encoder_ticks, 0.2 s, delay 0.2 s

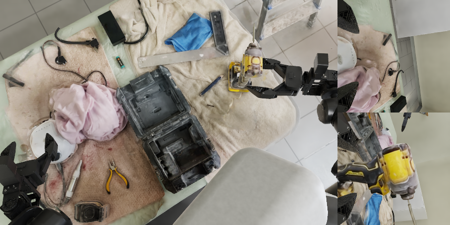R joints 14 -29 -10 -58 -36 -24 76, 327 -346 103, 65 75 -16, 71 -66 -24, 80. L joints 6 7 19 -117 -13 47 -43, 494 325 170, 80 -24 -55, -29 -96 1, 92. Camera 196 35 1076, 16 -10 -98, -52 -86 0
2211,1715,1936,1383,1639,1773,2911,80,2118,2122,2261,719,1900,2580,1558,92

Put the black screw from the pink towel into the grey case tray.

2230,1701,1918,1401,1613,1759,2948,80,2118,2122,2261,719,1900,2580,1558,92
